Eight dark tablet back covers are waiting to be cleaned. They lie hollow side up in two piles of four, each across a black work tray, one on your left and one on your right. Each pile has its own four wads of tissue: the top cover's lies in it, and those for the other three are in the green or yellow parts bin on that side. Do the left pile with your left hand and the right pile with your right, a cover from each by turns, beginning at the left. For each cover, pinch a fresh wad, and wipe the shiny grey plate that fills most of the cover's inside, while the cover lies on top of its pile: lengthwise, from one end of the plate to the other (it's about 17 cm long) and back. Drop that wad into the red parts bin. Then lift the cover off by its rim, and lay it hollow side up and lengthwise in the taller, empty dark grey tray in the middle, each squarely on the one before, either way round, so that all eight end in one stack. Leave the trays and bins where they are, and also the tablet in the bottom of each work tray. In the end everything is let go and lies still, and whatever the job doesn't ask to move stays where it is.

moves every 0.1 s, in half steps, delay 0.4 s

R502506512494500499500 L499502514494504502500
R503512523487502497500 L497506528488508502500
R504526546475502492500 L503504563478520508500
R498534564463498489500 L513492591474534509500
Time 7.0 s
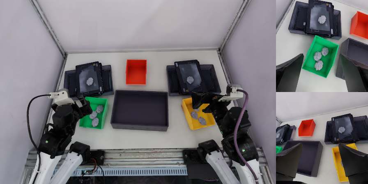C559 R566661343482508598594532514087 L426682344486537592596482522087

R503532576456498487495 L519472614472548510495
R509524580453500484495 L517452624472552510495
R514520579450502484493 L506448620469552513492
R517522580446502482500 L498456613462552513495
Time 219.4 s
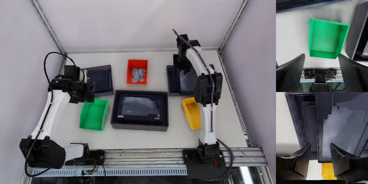C559 R560718411501596526600499497046 L428696355500592540600501500079

R502546480484504500500
R502544480484504500500
R502546480484504500500
R502544480484504500500
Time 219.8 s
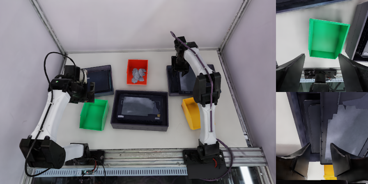C559 R558720411501597525600499498046 L428696355500592540600501500079

R503536482486502499500
R503518487492502499500
R504500492
R502494493
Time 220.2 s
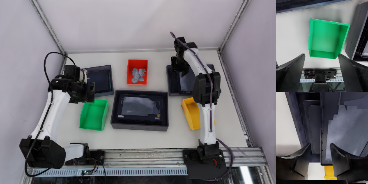C559 R558723410501597523600500496046 L428696355500592540600501500079

R502494493
R502494493497500500460
R502494493497500500460
R501494494498500501466
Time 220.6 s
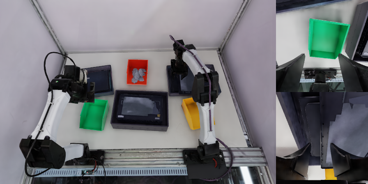C559 R558727409502598520600499496046 L428696355500592540600501500079

R497494500501498502494
R500494500
R502494499
R502494499
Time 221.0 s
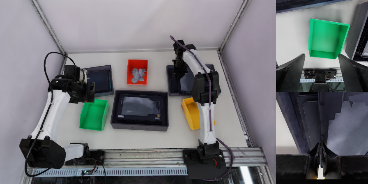C559 R558726408501598518600500496002 L428696355500592540600501500079

R502496499
R502496499
R500496500
R500496500
R500486500
R500478500
R500454500
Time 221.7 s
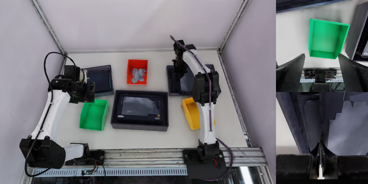C559 R558726408501598519600500496002 L428696355500592540600501500079

R498430501
R499422506
R497432513
R499466506
R500492500
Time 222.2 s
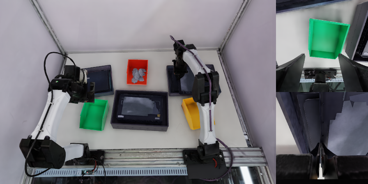C559 R559724407501599516600499496002 L428696355500592540600501500079

R500506503
R498508510
R499506514
R497504518
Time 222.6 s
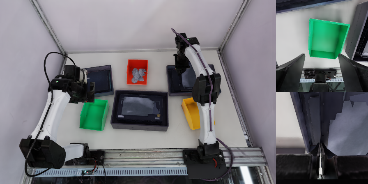C559 R558714407501598519600500496002 L428696355500592540600501500079

R497502515
R498500510
R499498506
R499498506
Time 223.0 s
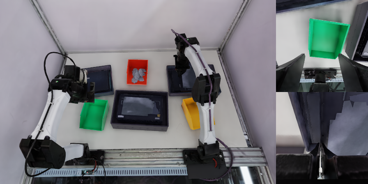C559 R558715408501598518600500496002 L428696355500592540600501500079

R498498504
R500502500
hold
hold
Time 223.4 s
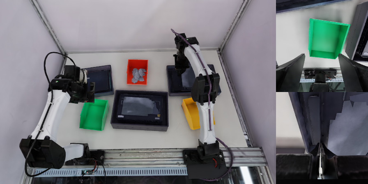C559 R558715408501598519600500496002 L428696355500592540600501500079

R495492494
R489482486
R471462465500496500498
R454442442500492500498
R433438410500474500498
R421434389503456500498
R411440376507440502498
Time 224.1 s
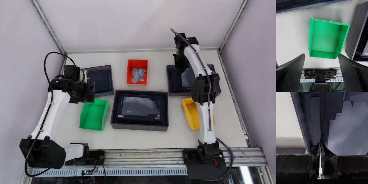C559 R556715407501598518600500498002 L428696355500592540600501500079

R405450384511428507498
R401468390511420507498
R401480390509416508498
R401486390508414506498
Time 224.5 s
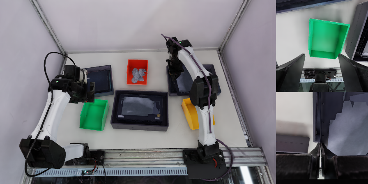C559 R545710392500599513599498516002 L428696355500592540600501500079

R401484387506414508498
R403480388508414509498
R403482386506414511498
R405484384505414509498
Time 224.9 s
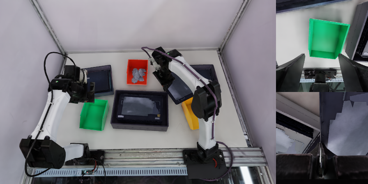C559 R528708370492599512581499559002 L428696355500592540600501500079

R403484383504416507498
R412488391502424509498
R422490399501432507498
R447506430501452507498
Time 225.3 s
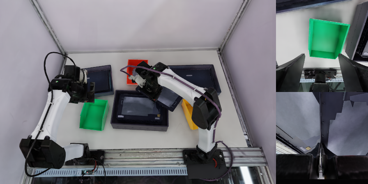C559 R513708354487599508551500586002 L428696355500592540600501500079

R464520457501468507498
R483532486499486506498
R496540498500496503498
R496532501
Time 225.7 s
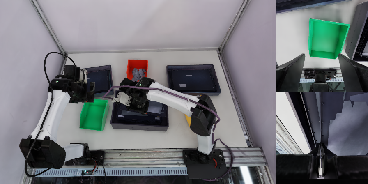C559 R500708337484599502515500599002 L428696355500592540600501500079

R496528501
R497518503
R498512504
R500508503
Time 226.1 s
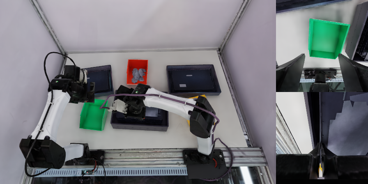C559 R498712335483599501509501600002 L428696355500592540600501500079

R500506503
R500506500
R503506500
R502506499
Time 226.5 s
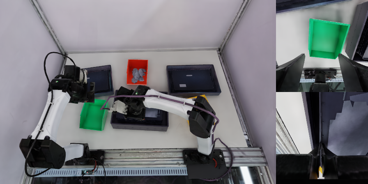C559 R498714335482598501509500600002 L428696355500592540600501500079

hold
hold
hold
R499498498500500503514
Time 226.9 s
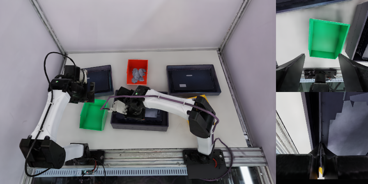C559 R498715335482598501509500600002 L428696355500592540600501500079

R499498498500500503512
R500496500500500503511
R501496504
R499496506
R499496506
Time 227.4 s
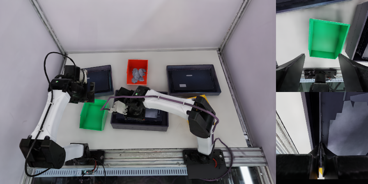C559 R498715334482598500509502600013 L428696355500592540600501500079

R499496506
R499496506
R501496504
R501484504
R501472504
R507444502
R508414501
R528402506500516500506
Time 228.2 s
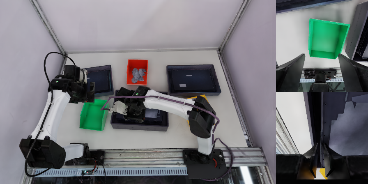C559 R497715335481598501509501600013 L428696355500592540600501500079

R554408509502530499506
R599436517500558497516
R624454525503580500513
R638474529503596503520
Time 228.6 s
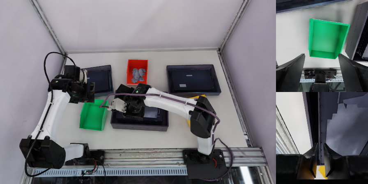C559 R495706337477597503509499600014 L428696355500592540600501500079

R636488530504602505513
R620496536506604508520
R611500540508606509512
R611500543510606510519
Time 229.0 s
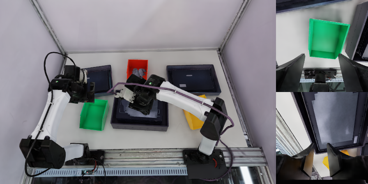C559 R511697341477596513538497592033 L428696355500592540600501500079

R612498545510608510512
R615496545510606510520
R615496545509602511512
R592498536506584508513
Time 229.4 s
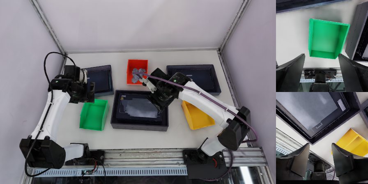C559 R531696347482594528578496563055 L428696355500592540600501500079

R569502526504564505505
R533504514501538502500
R514508507498522501500
R507510502497512500500
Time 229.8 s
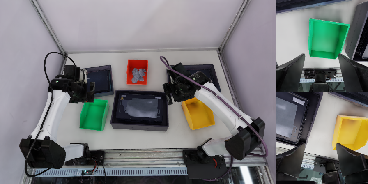C559 R549694353494592540598499517075 L428696355500592540600501500079

R506508501499510498500
R504508499497508497500
R503506500497508497500
R503506500497506497500
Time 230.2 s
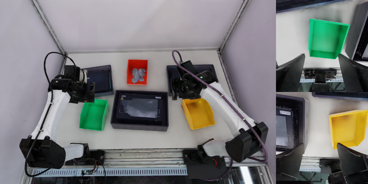C559 R553694355497591542600501504078 L428696355500592540600501500079

R502506499
R500506497
R500506497
R500506497
